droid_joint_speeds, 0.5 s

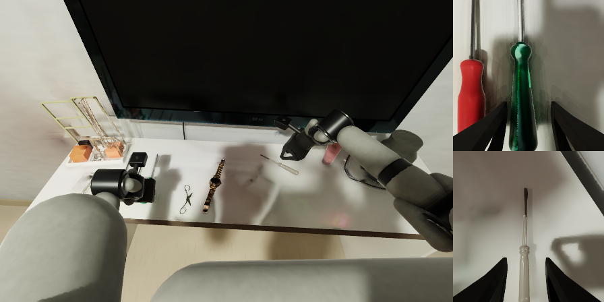R joints -22 30 -26 -93 -5 51 -49, 590 -155 68, 28 37 -88, 79 -61 -1, 35. L joints 17 27 12 -123 19 72 -7, 472 307 21, 49 -2 -87, -3 -100 1, 41. Torso joints 635. Base. Camera 63 61 628, 70 -1 -72, -2 -100 0

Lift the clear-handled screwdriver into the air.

[0.00, 0.00, 0.00, 0.00, 0.00, 0.00, 0.00, 0.60, -0.05, 0.05, 0.10, -0.18, 0.24, 0.23, 0.13, 0.53, 0.000, 0.000, 0.000, 0.000]
